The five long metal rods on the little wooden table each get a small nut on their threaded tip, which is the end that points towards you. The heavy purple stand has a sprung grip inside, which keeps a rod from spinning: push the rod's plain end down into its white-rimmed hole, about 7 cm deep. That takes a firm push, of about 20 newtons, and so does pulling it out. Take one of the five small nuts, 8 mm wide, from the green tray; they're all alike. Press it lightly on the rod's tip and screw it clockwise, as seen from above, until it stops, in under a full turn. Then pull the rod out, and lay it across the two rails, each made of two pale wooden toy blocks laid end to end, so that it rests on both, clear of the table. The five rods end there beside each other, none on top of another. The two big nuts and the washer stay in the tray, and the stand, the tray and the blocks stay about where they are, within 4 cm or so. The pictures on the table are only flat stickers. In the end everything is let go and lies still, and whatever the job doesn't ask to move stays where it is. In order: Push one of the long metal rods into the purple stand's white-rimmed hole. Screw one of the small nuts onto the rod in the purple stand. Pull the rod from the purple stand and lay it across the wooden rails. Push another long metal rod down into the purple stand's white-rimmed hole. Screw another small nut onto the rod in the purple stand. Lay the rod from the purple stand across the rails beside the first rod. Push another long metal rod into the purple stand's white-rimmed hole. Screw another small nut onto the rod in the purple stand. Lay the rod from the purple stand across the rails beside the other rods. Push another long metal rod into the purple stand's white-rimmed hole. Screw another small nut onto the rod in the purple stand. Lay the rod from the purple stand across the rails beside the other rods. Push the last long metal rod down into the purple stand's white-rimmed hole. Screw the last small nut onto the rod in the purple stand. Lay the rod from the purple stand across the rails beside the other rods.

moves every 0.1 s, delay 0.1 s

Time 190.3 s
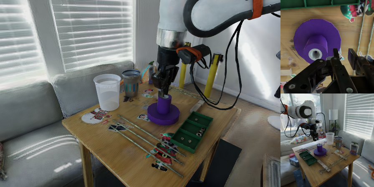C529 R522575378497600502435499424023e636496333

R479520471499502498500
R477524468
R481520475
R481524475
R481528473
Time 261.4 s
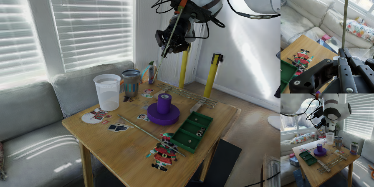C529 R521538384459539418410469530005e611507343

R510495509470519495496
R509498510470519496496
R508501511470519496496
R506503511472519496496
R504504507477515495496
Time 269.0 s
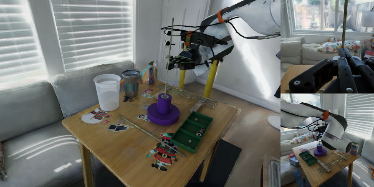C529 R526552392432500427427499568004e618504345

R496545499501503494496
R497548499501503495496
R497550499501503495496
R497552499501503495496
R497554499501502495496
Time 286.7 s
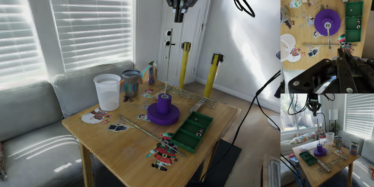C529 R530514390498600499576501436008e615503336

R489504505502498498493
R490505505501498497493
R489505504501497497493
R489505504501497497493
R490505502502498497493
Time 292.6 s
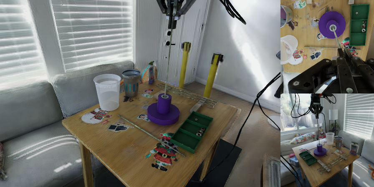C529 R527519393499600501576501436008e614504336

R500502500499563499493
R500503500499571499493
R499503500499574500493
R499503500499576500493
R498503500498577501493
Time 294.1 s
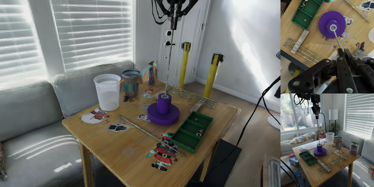C529 R528519393500600500401500516008e613504334

R497501500500579500493
R498501500500580500493
R497501500500578500493
R496500500500558500493
R495500500500558501493
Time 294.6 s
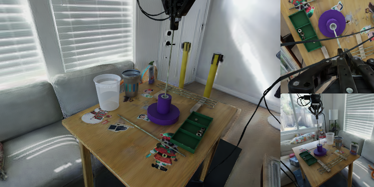C529 R528520393500600500457500590008e613503333

R495500500500539501493
R495500499500524500493
R496500499499511500493
R496500500499505500493
R496499499
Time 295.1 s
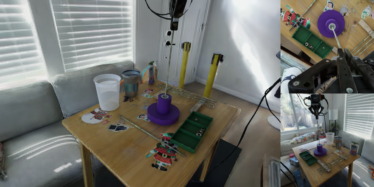C529 R528520393500600500496500600007e613503333

R496499499
R496499499
R497499499
R497499499e495503503
R497499499
R497499500
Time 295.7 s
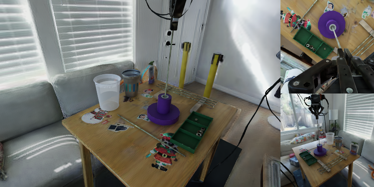C529 R527520393499600499498501600007e613504333

hold
hold
hold
R499499500501500499521
R499498500501500499521
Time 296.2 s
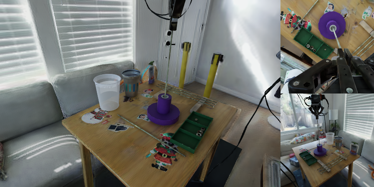C529 R527520393499600499498501600008e613504333

R499498500501499499519
R500496501501499500510
R502487503500498504500
R503479504499497508500
R507481507496494514500
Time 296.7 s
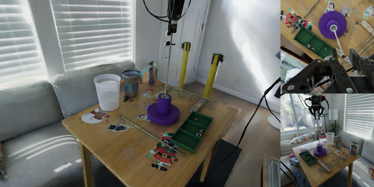C529 R527520393500600499498501600028e614503334

R510485509493491519500
R511492510489488524500
R513500507487486527500
R510509500485485528500
R507517493485485528500
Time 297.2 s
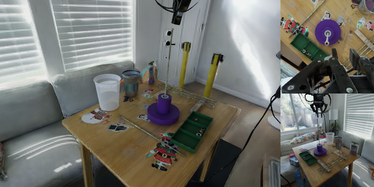C529 R531516402479597493490505599028e627499336

R501525487484485528500
R498531483485485529500
R496534482485485529500
R497535482486486529500
R497534483486486529500
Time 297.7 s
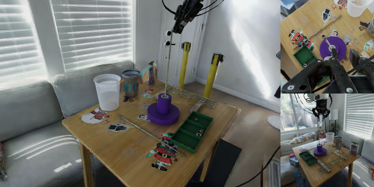C529 R532524402456587476475513596028e645497339

R498533485487487529500
R498532488487487529500
R498532490487488529500e532509518
R498531492487489529500e525509520
R498531494488490528500
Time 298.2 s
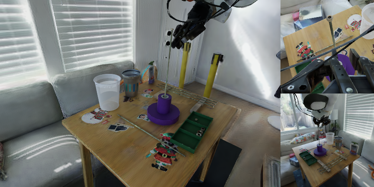C529 R531537398437563455454517587028e658498344

R497531496488490528500
R496530496488491528500
R497530497488491528500
R498530496488491527500
R498528495488490527500
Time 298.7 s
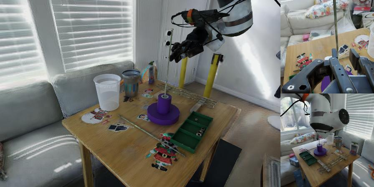C529 R531549398429537440440511579028e660502352

R497526495487490527500
R497518496489493521500
R494513494489494518500
R492509493491496516500
R490509493492497514500
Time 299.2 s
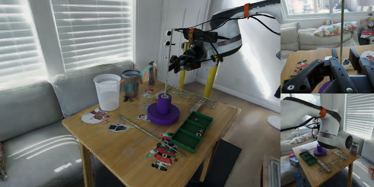C529 R530556395429517431431505572028e664509365

R491508495494498510500
R490509497495499508500
R490509498496500507500
R489509498496500507500
R489510498496500507500
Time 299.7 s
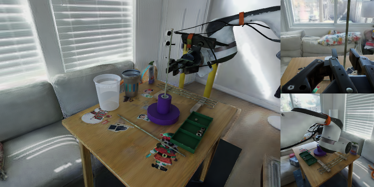C529 R528557392432507427427502569028e665514372

R488511498496500507500
R490510500496501506500
R491509503496502504500
R493508505497503503500
R494509505497503503500
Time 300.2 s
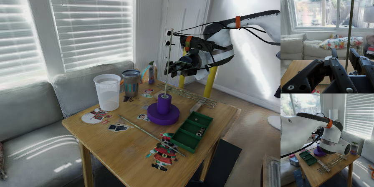C529 R527557390433503426426501567028e665516375

R494509505498503503500
R494509505498503502500
R495508503498502502500
R497506502
R498503501
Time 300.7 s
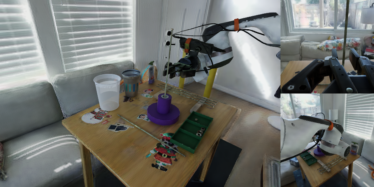C529 R526560391431500427427500569028e665517376

hold
hold
hold
hold
hold
R500499500501500499472
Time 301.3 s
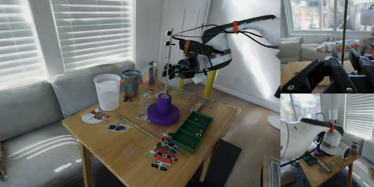C529 R525560391431499427427500569028e665518377

R500499500501500499472
R500499500501500499476
R500499500501500499486
R500499500501500499495
R500499500501500499495
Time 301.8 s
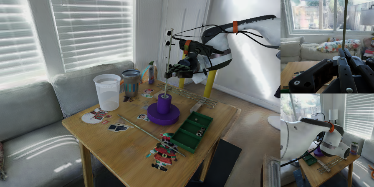C529 R525560391431499428428500569005e665518377

R500492500501500499495
R501485500
R501481500
R501476500
R501473500
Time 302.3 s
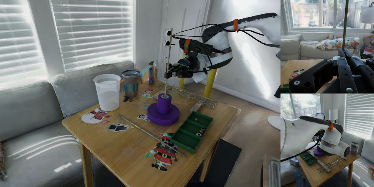C529 R525560391431502428428500569005e664517375

R501469500497499501495
R501466500496499502495
R501464500495499503495
R501462500495499503495
R501460500494499503495
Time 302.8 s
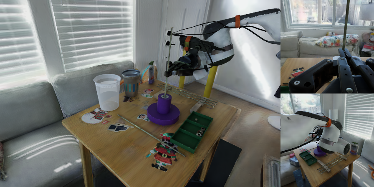C529 R525558391430506429428499570005e664514373

R501458500494498503495
R501456500494498504495
R501455500494498504495
R501453500493498504495
R501449500493498505495
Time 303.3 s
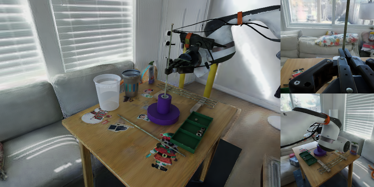C529 R525556391430507429429499570005e664513371

R501445500493498505495
R501437500493498505495
R502431500493498505495
R502438500494497505495
R503448500494497505495
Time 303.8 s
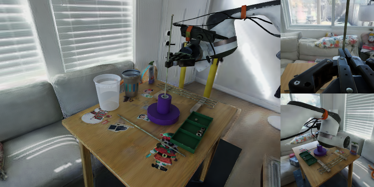C529 R525544391430505429429499570005e664512369

R504469501495498503495
R506487500495498501495
R507494500495498500495
R507495499495498500495
R506495500496499500495
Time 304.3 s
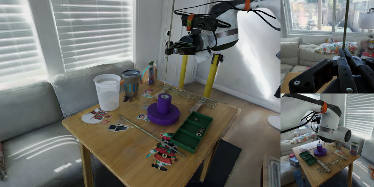C529 R524537391431503428428498569005e665511368

R504496501497499501495
R503498501
hold
hold
R499502499
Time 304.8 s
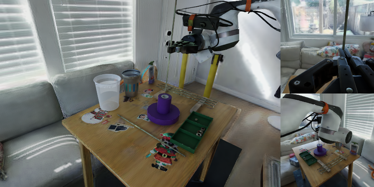C529 R526536392431499427427500569005e666512369

R498502499
R498502498
R498502499
R498502499
R499502500
R499502500
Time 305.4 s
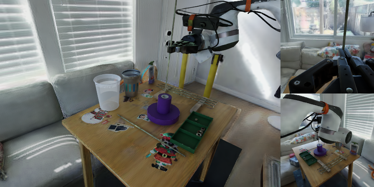C529 R526536391432499427427500568005e666512370

R500502501
R500502501
R501502503504498499495
R503502505508496499495
R507501509513492500495
R509498513518488501495
R511498516521486502495
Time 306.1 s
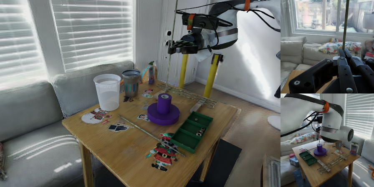C529 R527537393436507424423495564005e663513371

R511498517522484503495
R511501517523483503495
R511505518522483504495
R511509519522483505495
R512512519522483505495
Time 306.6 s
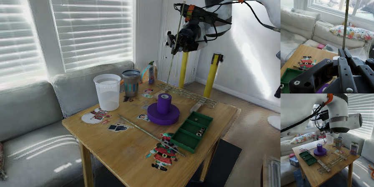C529 R531540397450528418413481546005e657516376

R512514519522482505495
R512515519522482505495
R511516519522482505495
R511517519522482505495
R511518519522482505495
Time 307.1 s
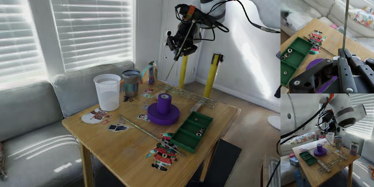C529 R536548403466551421407471521005e649520381

R511518519522482505495
R511518518522481505495
R511519518522481505495
R511520517522481505495
R511522517522481504495
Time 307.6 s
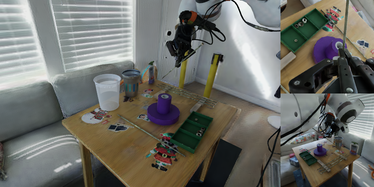C529 R540559410481572433406466490005e644520381

R512523517523481504495
R512524516524481503495
R511526514525481503495
R511529512526481503495
R513532512526481503495
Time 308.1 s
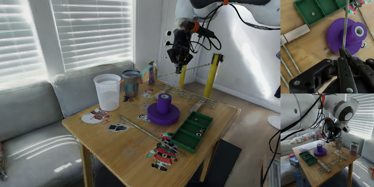C529 R543569417491587451412470463005e644518379

R516535512526481502495
R517538512526481502495
R517540512526481501495
R517541512526481501495e521478471
R517542512526480500495e520480472
